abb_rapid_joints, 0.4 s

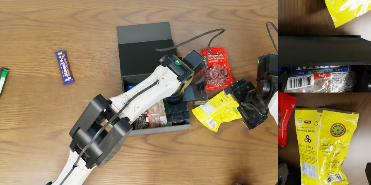R joints -9 86 58 -54 -8 50, 280 -273 94, 16 11 -98, -84 -51 -19, 89. L joints -47 129 105 -65 12 36, 285 -90 51, -12 -15 -98, -98 -14 14, 86. Camera 32 27 901, 34 0 -94, 0 -100 0
T_ROB_R: MoveAbsJ [-9.0,86.0,57.9,-53.8,-7.7,50.3], vmax, fine, tool0;
T_ROB_R: g_MoveTo 89.3;
T_ROB_L: MoveAbsJ [-46.7,128.8,105.0,-65.1,11.6,35.6], vmax, fine, tool0;
T_ROB_L: g_MoveTo 86.5;

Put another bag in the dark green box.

T_ROB_R: MoveAbsJ [-8.1,85.6,55.2,-50.9,-8.1,51.3], vmax, fine, tool0;
T_ROB_R: g_MoveTo 89.8;
T_ROB_L: MoveAbsJ [-42.9,124.0,117.6,-77.3,11.3,33.0], vmax, fine, tool0;
T_ROB_L: g_MoveTo 86.6;
